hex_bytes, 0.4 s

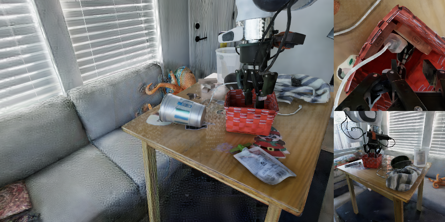R 226 273 517, 5 98 -18, 29 -19 -94, 44. Camera 346, -4 48 88, 100 7 0

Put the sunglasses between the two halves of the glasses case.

7FA7FE92C8017F97FA7FF
